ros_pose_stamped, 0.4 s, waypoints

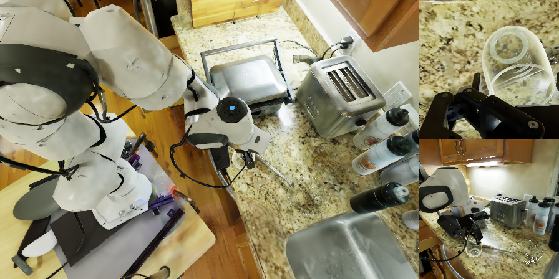R 392 -177 86, 22 -9 -97, 38 93 0, 84. Camera 90 -339 871, 27 33 -90, 77 -64 0
pose: {position: {x: 0.3921, y: -0.1768, z: 0.0865}, orientation: {x: 0.191, y: 0.974, z: -0.024, w: 0.116}}
gripper: {position: 0.0838}

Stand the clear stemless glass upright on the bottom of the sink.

pose: {position: {x: 0.3932, y: -0.1766, z: 0.0871}, orientation: {x: 0.191, y: 0.974, z: -0.023, w: 0.118}}
gripper: {position: 0.0439}
